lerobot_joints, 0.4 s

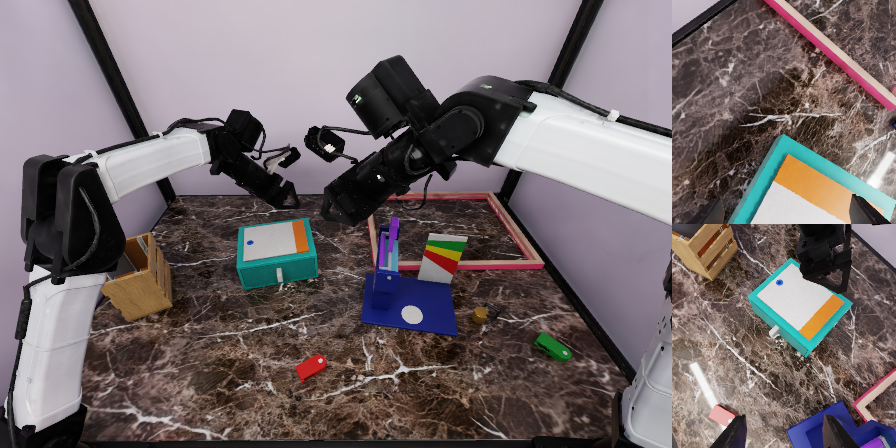R joints 59 107 115 -55 0 0, 288 3 299, 39 55 -74, 81 -58 -1, 45. L joints -23 129 121 -50 21 15, 495 129 162, 31 -52 -80, -72 -68 16, 74. Camera -89 1 581, 76 1 -65, 0 -100 -1
{"right_j1.pos": 58.9, "right_j2.pos": 106.8, "right_j3.pos": 114.5, "right_j4.pos": -55.4, "right_j5.pos": 0.3, "right_j6.pos": -0.1, "right_grip.pos": 50, "left_j1.pos": -23.0, "left_j2.pos": 129.2, "left_j3.pos": 121.5, "left_j4.pos": -50.3, "left_j5.pos": 20.8, "left_j6.pos": 15.3, "left_grip.pos": 82}

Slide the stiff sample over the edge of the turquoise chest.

{"right_j1.pos": 58.9, "right_j2.pos": 106.8, "right_j3.pos": 114.5, "right_j4.pos": -55.4, "right_j5.pos": 0.3, "right_j6.pos": -0.1, "right_grip.pos": 50, "left_j1.pos": -23.6, "left_j2.pos": 136.5, "left_j3.pos": 127.4, "left_j4.pos": -52.9, "left_j5.pos": 29.8, "left_j6.pos": 19.8, "left_grip.pos": 83}
